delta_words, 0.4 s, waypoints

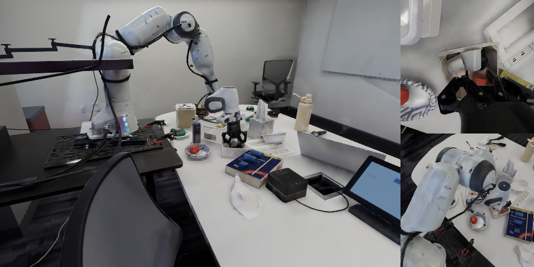R 203 542 1070, 16 99 -5, 94 -17 -29, 57. Camera 580, 0 39 92, 100 0 0

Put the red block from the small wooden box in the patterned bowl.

R right 6 down 1 near 7 tipnear 1 tipright 4 close 1
